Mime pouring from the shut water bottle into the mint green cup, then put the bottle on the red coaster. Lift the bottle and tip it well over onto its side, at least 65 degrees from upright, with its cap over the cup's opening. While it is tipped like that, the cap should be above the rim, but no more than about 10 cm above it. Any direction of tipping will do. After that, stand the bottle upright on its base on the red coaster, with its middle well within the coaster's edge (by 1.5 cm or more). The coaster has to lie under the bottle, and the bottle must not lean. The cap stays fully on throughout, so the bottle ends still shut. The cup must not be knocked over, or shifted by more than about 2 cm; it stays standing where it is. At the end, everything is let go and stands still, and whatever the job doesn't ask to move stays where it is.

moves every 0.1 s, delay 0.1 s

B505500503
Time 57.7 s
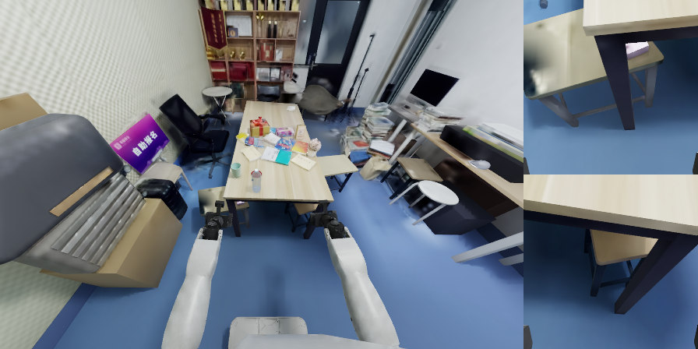C544 R585686364506563577599485504089e580654213 L444687361494564577599513497089e452654210 E500544

R501497501 L503500501 B510501506
R501497502 L503500501 B515501508
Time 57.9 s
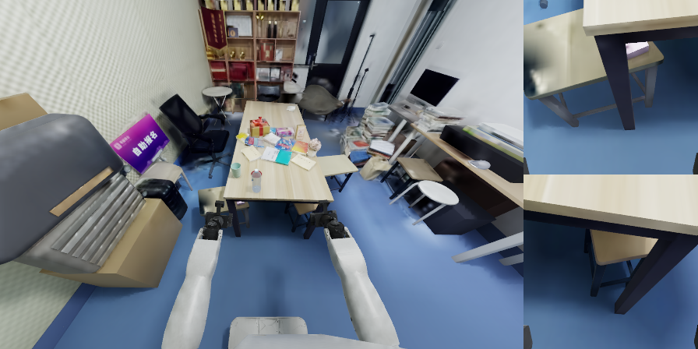C544 R585686364506563577599485505089e580654213 L444687361494564577599513497089e452654210 E500544

R501498501 L503499501 B518502510
R501497501 L503499501 B519502511
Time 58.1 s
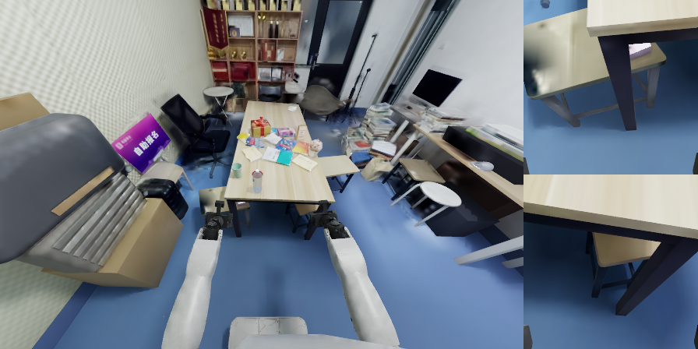C544 R585686363506563577599485505089e580654213 L444687361494564577599513497089e451654210 E500544

R501497501 L503499501 B520502511
L502499501 B520502511
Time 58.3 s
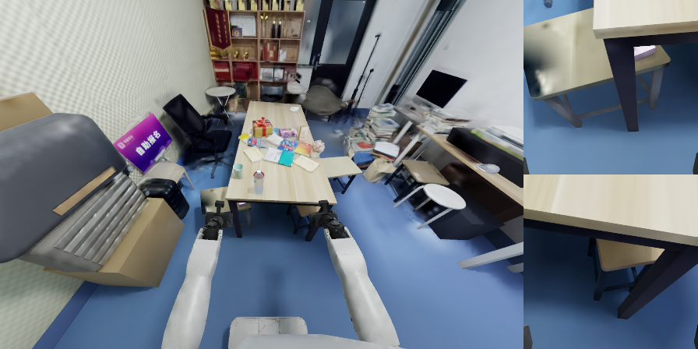C544 R585686363506563577599485505089e580654213 L444687361494564577599513497089e452654210 E500544

B520502511
B520503510
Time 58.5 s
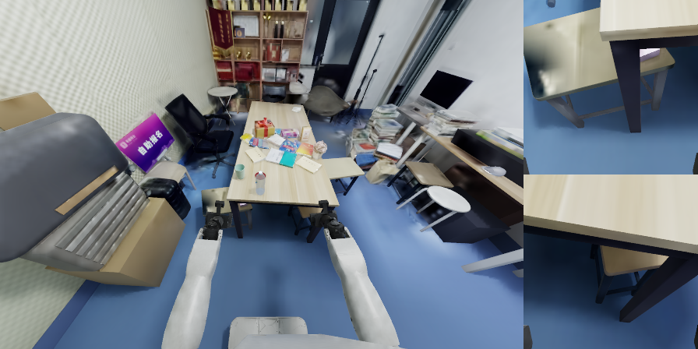C544 R585686363506563577599485505089e580654213 L444687361494564577599513497089e451654210 E500544

B520503510
B520503511
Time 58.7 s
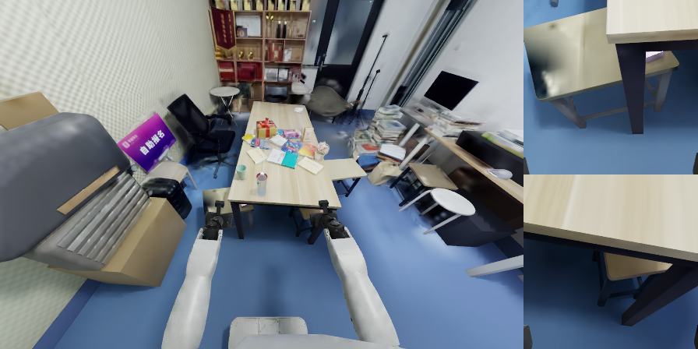C544 R585686363506563577599485505089e580654213 L444687361494564577599513497089e452654210 E500544

B520502511
B520502511
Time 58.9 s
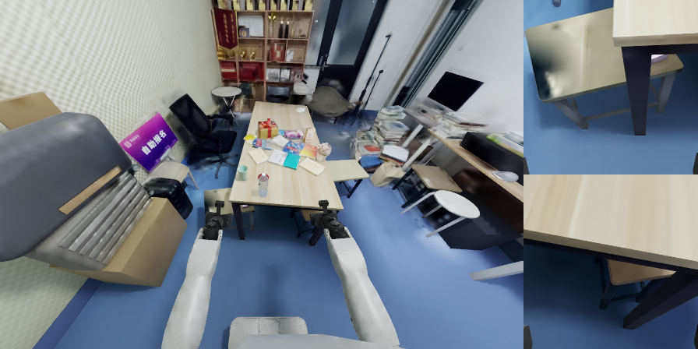C544 R585686363506563577599485505089e580654213 L444687361494564577599513497089e452654210 E500544

B520502511
B520502511
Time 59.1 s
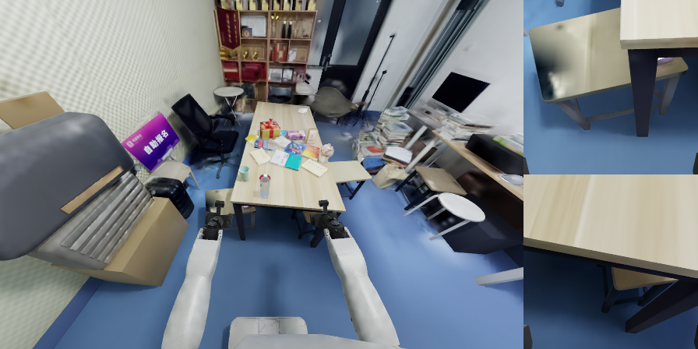C544 R585686363506563577599485505089e580654213 L444687361494564577599513497089e451654210 E500544

B520503510
B520503510
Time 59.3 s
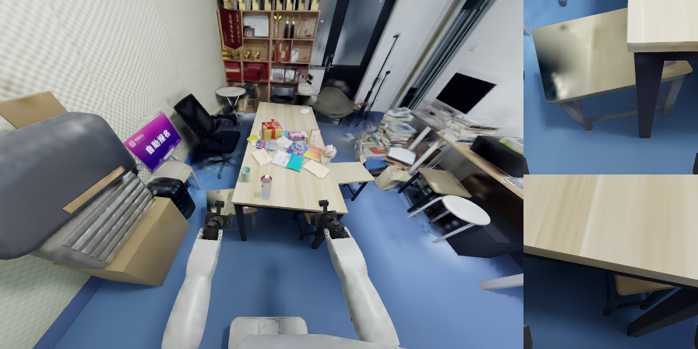C544 R585686364506563577599485505089e580654213 L444687361494564577599513497089e451654210 E500544

B520503511
B520502511
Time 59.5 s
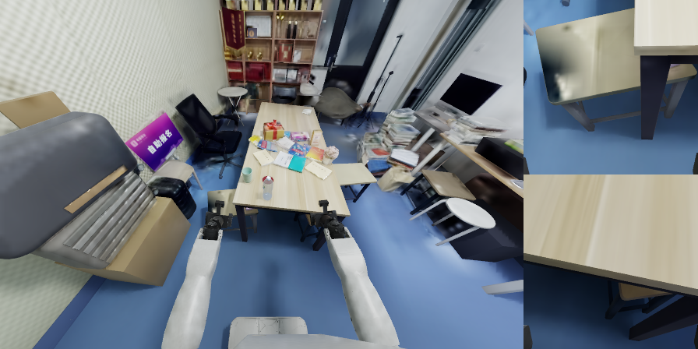C544 R585686364506563577599485505089e580654213 L444687361494564577599513497089e452654210 E500544

B520502511
B520502511
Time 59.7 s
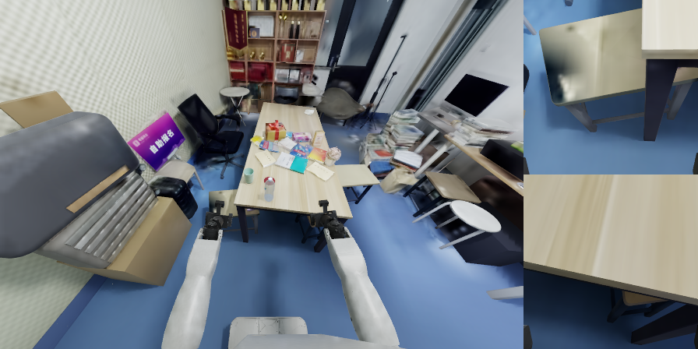C544 R585686364506563577599485505089e580654213 L444687361494564577599513497089e451654210 E500544

B520502510
B520502510
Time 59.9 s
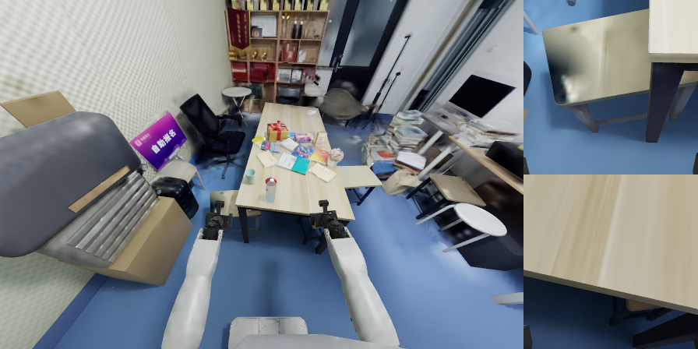C544 R585686364506563577599485505089e580654213 L444687361494564577599513497089e452654210 E500544

B520502511
B520502511
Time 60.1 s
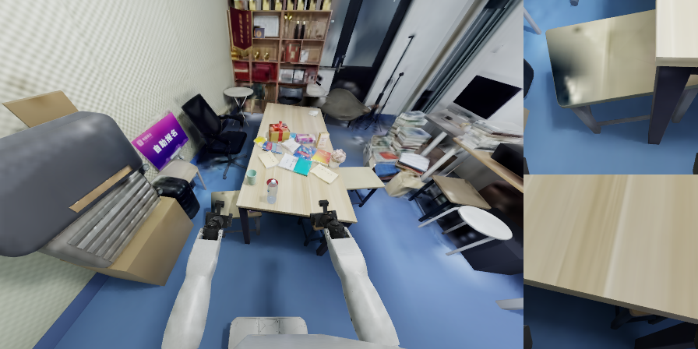C544 R585686364506563577599485505089e580654213 L444687361494564577599513497089e452654210 E500544

B520503511
B520503511
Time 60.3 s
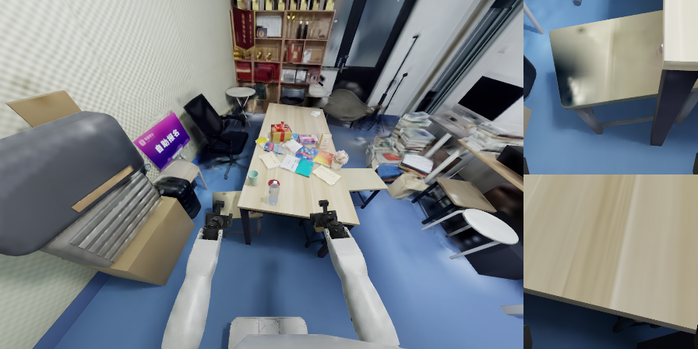C544 R585686364506563577599485505089e580654213 L444687361494564577599513497089e451654210 E500544

B520503511
B520502511
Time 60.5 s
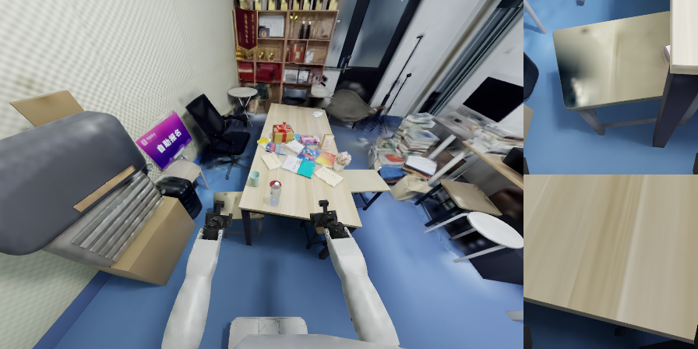C544 R585686364506563577599485505089e580654213 L444687361494564577599513497089e452654210 E500544

B520502510
B520502510
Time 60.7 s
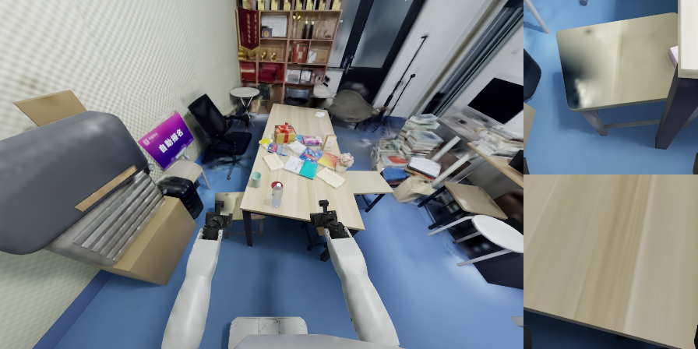C544 R585686364506563577599485505089e580654213 L444687361494564577599513497089e451654210 E500544

B520502511
B520502511
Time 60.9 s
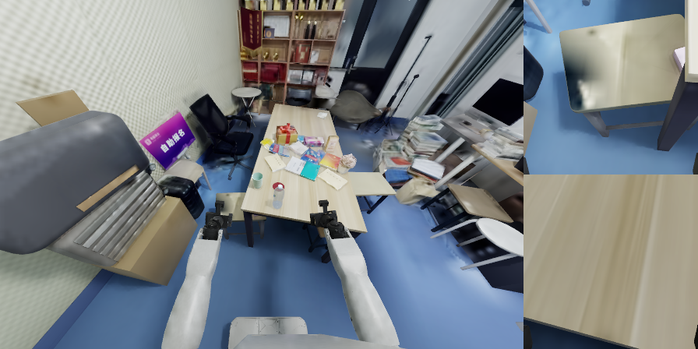C544 R585686364506563577599485505089e580654213 L444687361494564577599513497089e452654210 E500544

B521502511
B521502511
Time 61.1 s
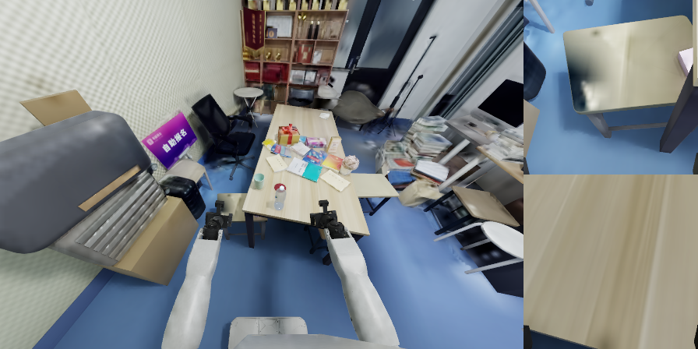C544 R585686364506563577599485505089e580654213 L444687361494564577599513497089e452654210 E500544

B521502511
B520502510
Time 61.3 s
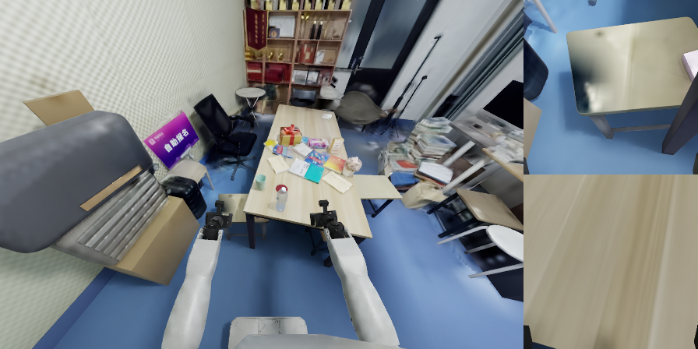C544 R585686364506563577599485505089e580654213 L444687361494564577599513497089e452654210 E500544

B520502510
B520502511
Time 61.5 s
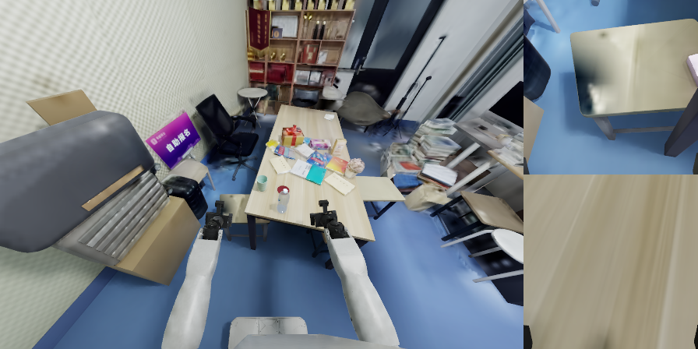C544 R585686364506563577599485505089e580654213 L444687361494564577599513497089e452654210 E500544

B520503511
B520503511
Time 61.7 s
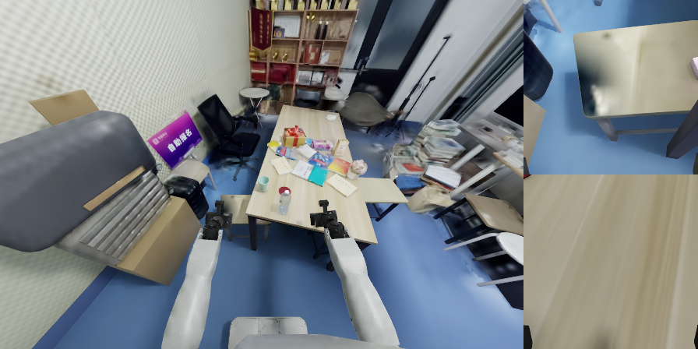C544 R585686364506563577599485505089e580654213 L444687361494564577599513497089e451654210 E500544

B520502511
B520502511
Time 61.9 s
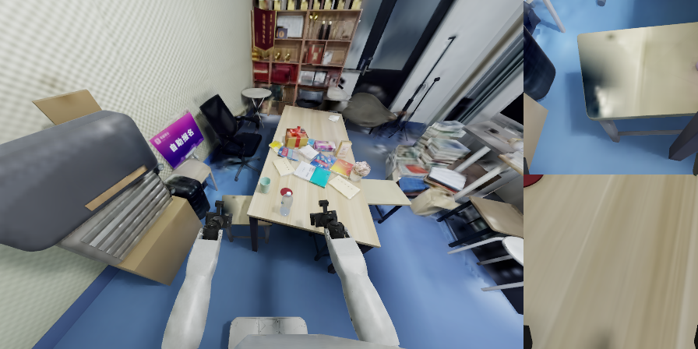C544 R585686364506563577599485505089e580654213 L444687361494564577599513497089e452654210 E500544

B520502510
B520502510
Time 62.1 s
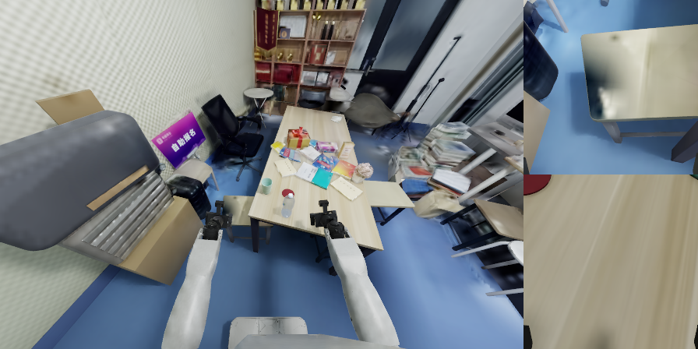C544 R585686364506563577599485505089e580654213 L444687361494564577599513497089e451654210 E500544

B520502510
B520502511
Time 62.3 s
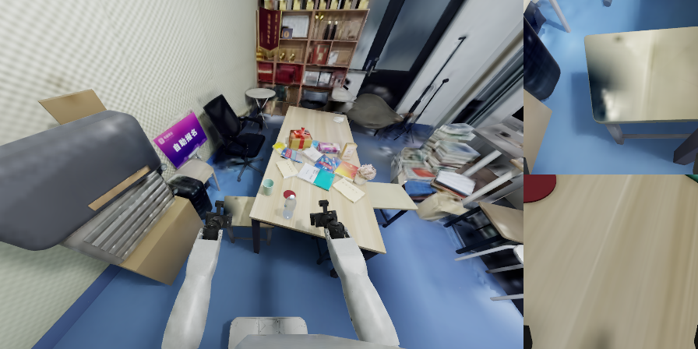C544 R585686364506563577599485505089e580654213 L444687361494564577599513497089e452654210 E500544

B520502511
B520502511
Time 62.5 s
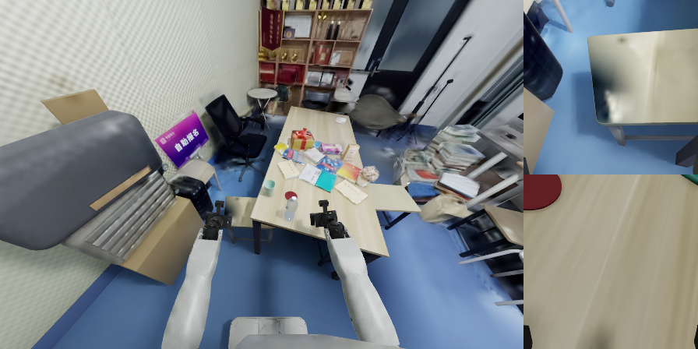C544 R585686364506563577599485505089e580654213 L444687361494564577599513497089e452654210 E500544

B515502508
B510501504
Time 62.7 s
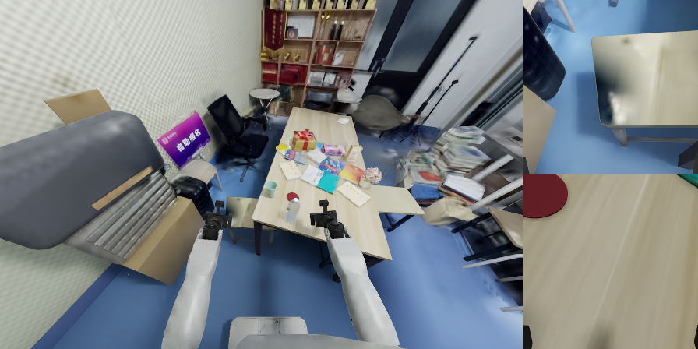C544 R585686364506563577599485505089e580654213 L444687361494564577599513497089e452654210 E500544

B506501502
hold
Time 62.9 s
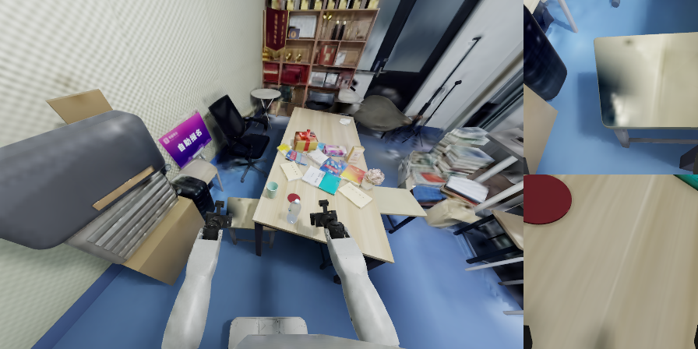C544 R585686364506563577599485504089e580654213 L444687361494564577599513497089e451654210 E500544

hold
hold
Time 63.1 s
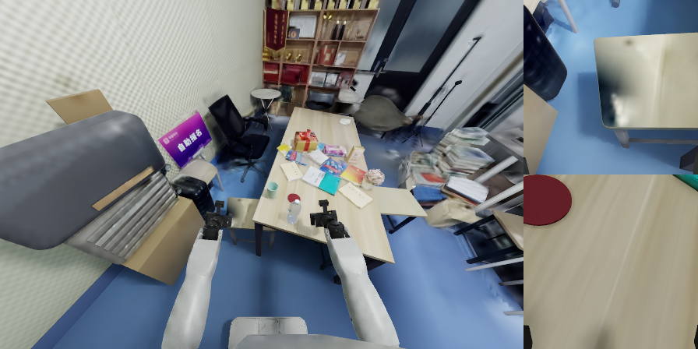C544 R585686364506563577599485504089e580654213 L444687361494564577599513497089e452654210 E500544

hold
R492503493504499501500
R484505487508498502500
R472512475512497503500
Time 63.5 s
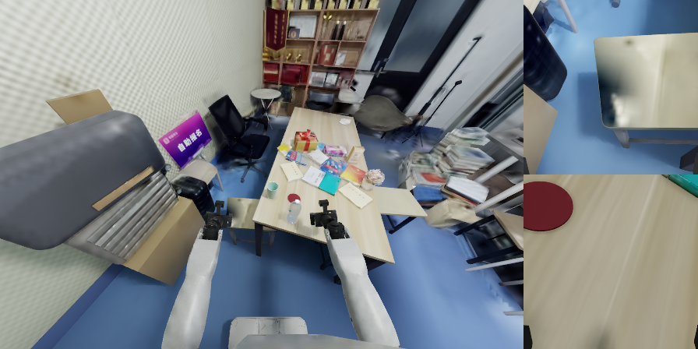C544 R583684363504557582599486505089e579654210 L444687361494564577599513497089e452654210 E500544

R462519467515496505500
R453522466517495507500
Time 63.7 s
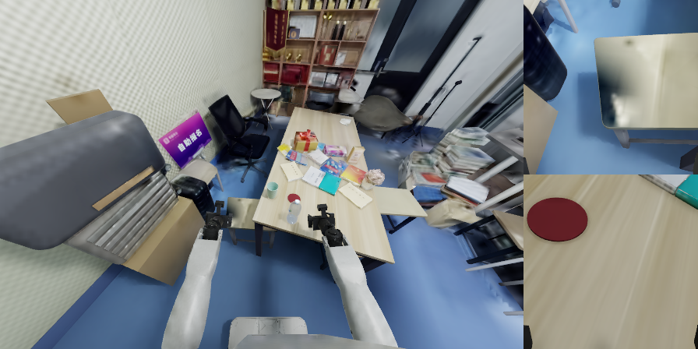C544 R576686358500547588599488506089e577654202 L444687361494564577599513497089e452654210 E500544

R450522468518496508500
R453520475516497508500
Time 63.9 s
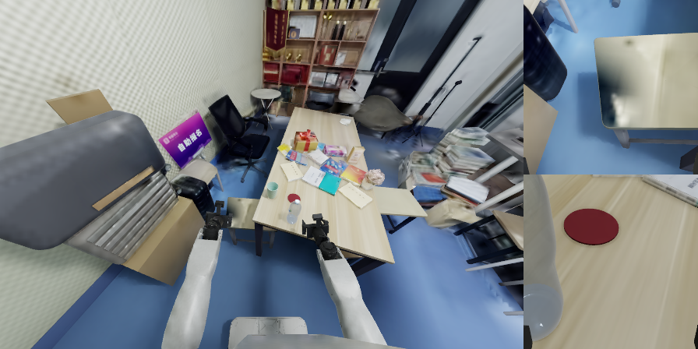C544 R566690351495535594599492509089e573653194 L444687361494564577599513497089e452654210 E500544

R456516482514497508500
R470510490511498506500
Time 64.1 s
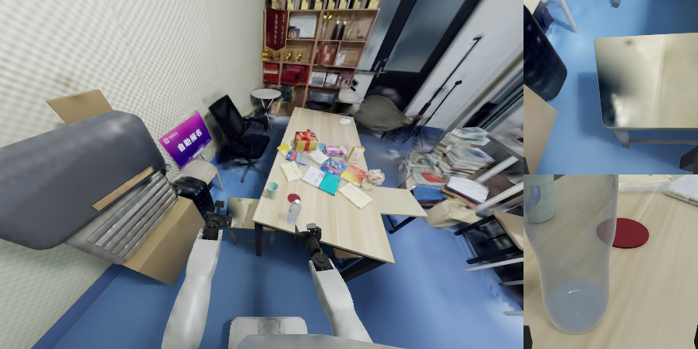C544 R558693348491527596599496510089e570652191 L444687361494564577599513497089e452654210 E500544

R481507493507499504500
R492504497503500502500e504500500
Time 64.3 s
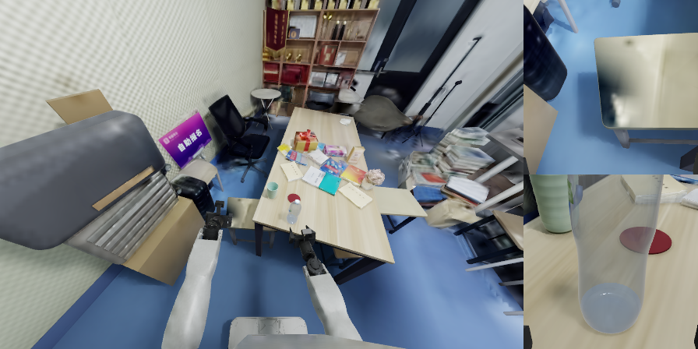C544 R552695346488519597599499512089e567652190 L444687361494564577599513497089e452654210 E500544

R498502499e507500500
hold
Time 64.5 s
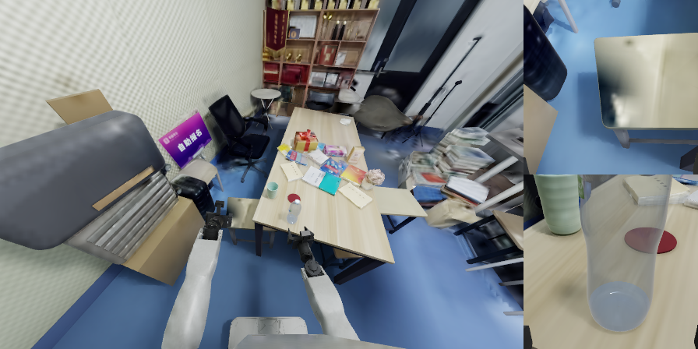C544 R550696345488519597599500512089e568652190 L444687361494564577599513497089e452654210 E500544

R503499501
R501498501
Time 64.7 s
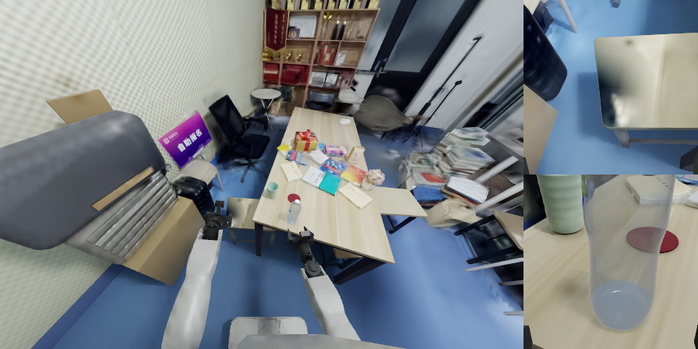C544 R551696345488519598599500512089e568652190 L444687361494564577599513497089e452654210 E500544

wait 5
R501501511
R503501521
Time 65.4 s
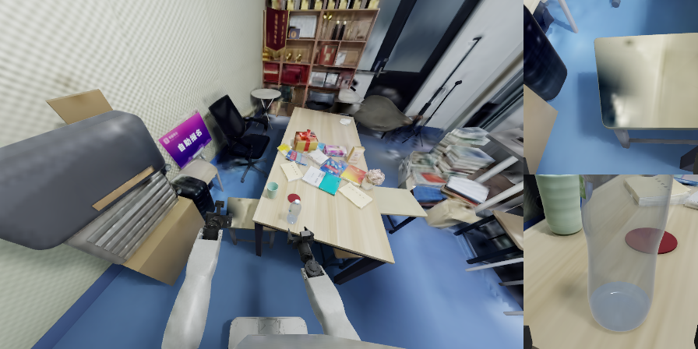C544 R551695346489519598599500512089e568652191 L444687361494564577599513497089e452654210 E500544

R502500537
R501501546
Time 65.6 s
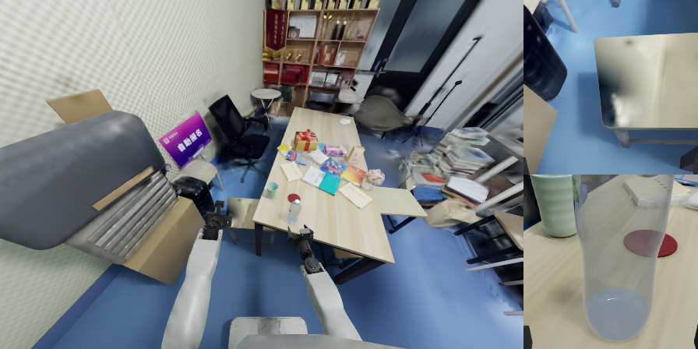C544 R552696352489518598599500511089e568653197 L444687361494564577599513497089e452654210 E500544

R498501545
R497500540e504503540
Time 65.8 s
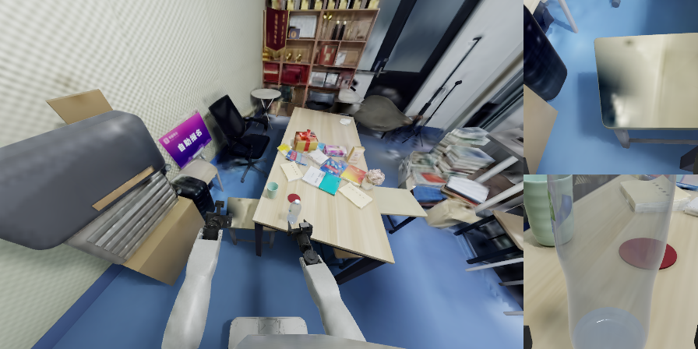C544 R552696362489518598599499511089e568654205 L444687361494564577599513497089e452654210 E500544

R495500529e505501530
R496502520
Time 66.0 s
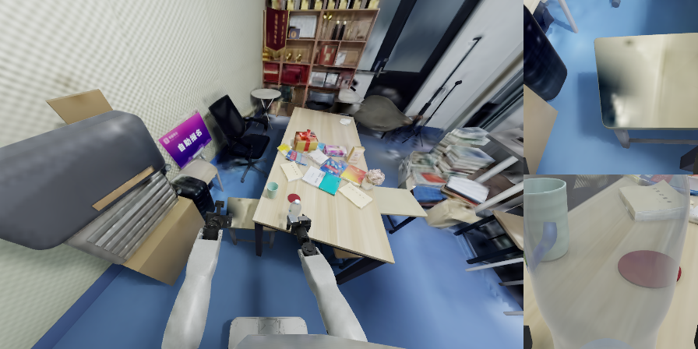C544 R550695368488517598599500512089e568654211 L444687361494564577599513497089e452654210 E500544

R501503511
R501503506
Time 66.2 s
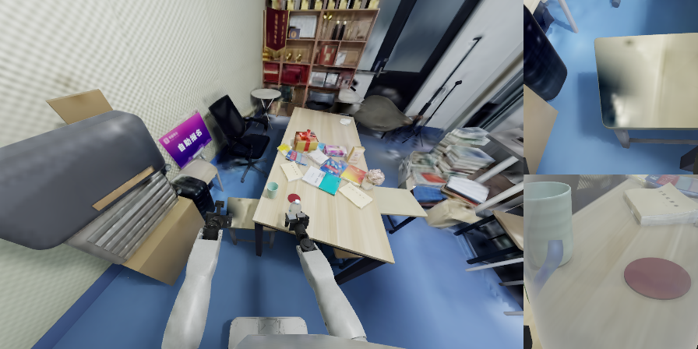C544 R550695370488517598599500512089e569654214 L444687361494564577599513497089e452654210 E500544

R500502503499500500460
R499502500499500500460
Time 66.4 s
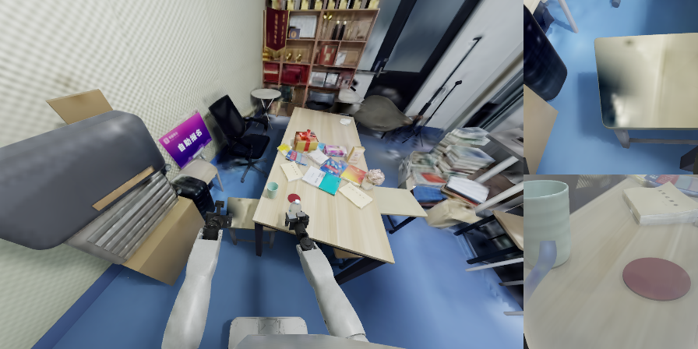C544 R550696371488518598599500512076e569654215 L444687361494564577599513497089e452654210 E500544

R499501500500500500474
R499501500500500500485
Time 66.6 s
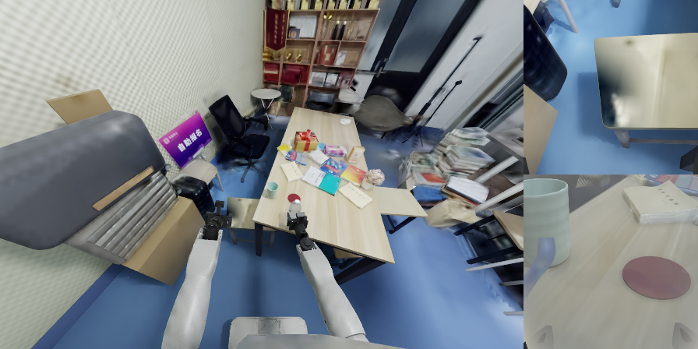C544 R550696371488518598599500512065e569654215 L444687361494564577599513497089e452654210 E500544

R499501500500500500485
R499502500499500500485
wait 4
R500491501500500499490
R500482503500500498490
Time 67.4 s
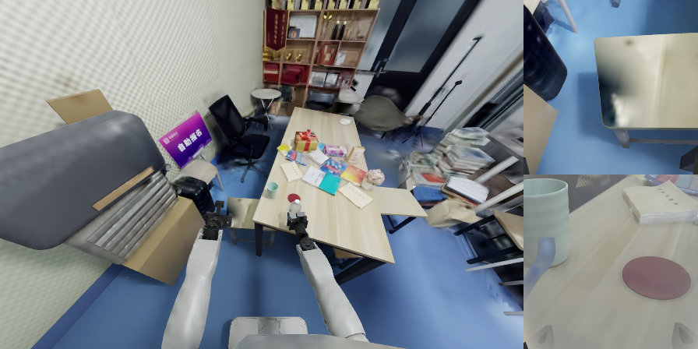C544 R550696371489518598599500512065e569654215 L444687361494564577599513497089e452654210 E500544

R500475514501499490490
R499469526503499483490
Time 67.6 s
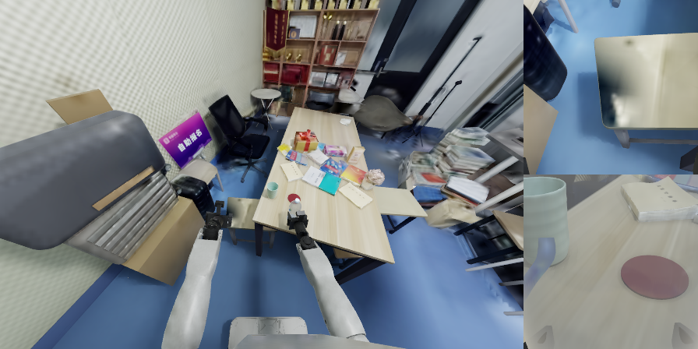C544 R550693372490520597599495512065e569654216 L444687361494564577599513497089e452654210 E500544

R500474540504498476490
R500476550505498472490
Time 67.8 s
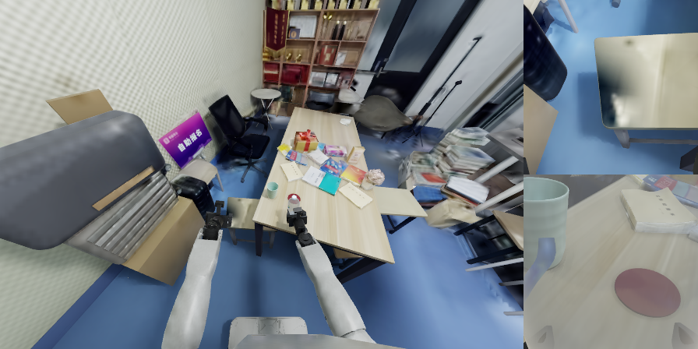C544 R550689379492520598597479513065e571654222 L444687361494564577599513497089e452654210 E500544

R500483554504499470490
R502489552503499470490
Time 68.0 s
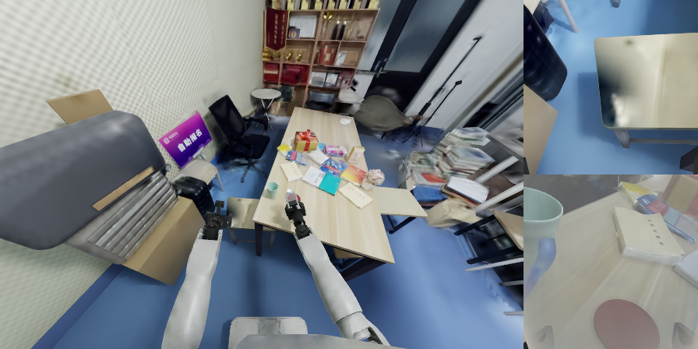C544 R549686389495519598590458513065e573653231 L444687361494564577599513497089e452654210 E500544

R500490550502498470490
R502489549501498470490
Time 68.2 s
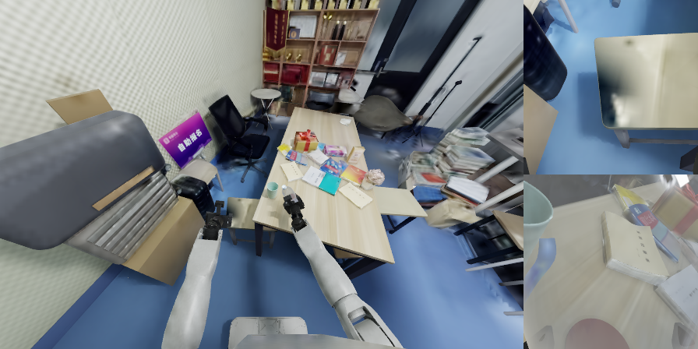C544 R548686397497519598578440514065e575650241 L444687361494564577599513497089e452654210 E500544

R504486548502497470490
R504484546502496470490
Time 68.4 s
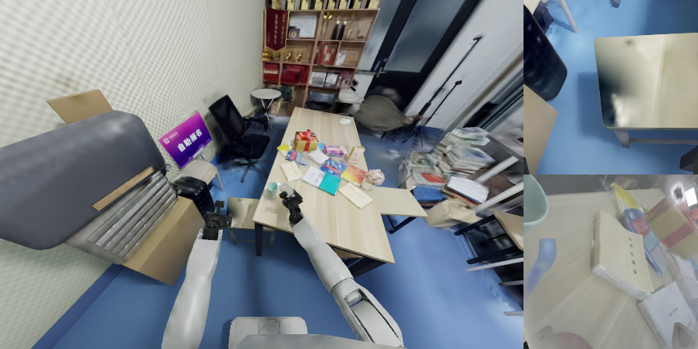C544 R548686404499520598567428515065e576648249 L444687361494564577599513497089e452654210 E500544

R506483542501495470490
R507482539501495470490
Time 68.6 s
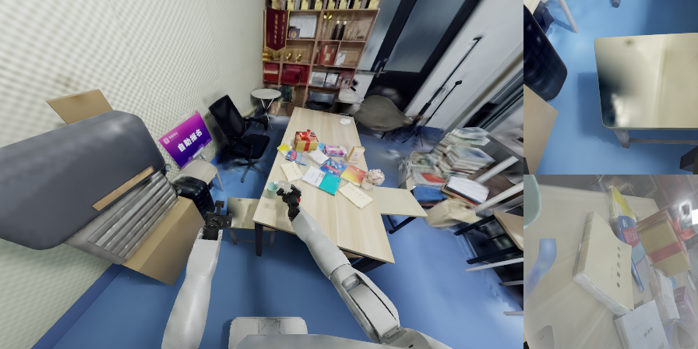C544 R548684413500519598545412517065e578643260 L444687361494564577599513497089e452654210 E500544

R507482532501494474490
R507482527501494477490
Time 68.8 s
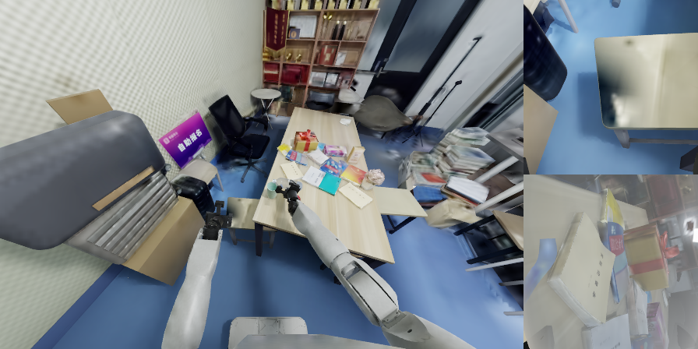C544 R548681420499518598526405518065e580639267 L444687361494564577599513497089e452654210 E500544

R508487519501495482490
R507489515501495486490
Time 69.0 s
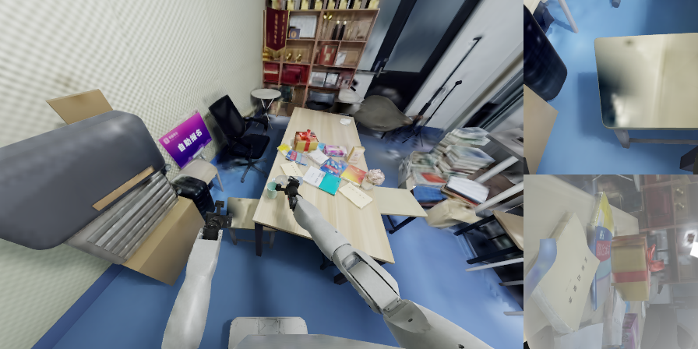C544 R549677424497518598512402518065e582636271 L444687361494564577599513497089e452654210 E500544

R504494509501497491490
R502496505500498494490
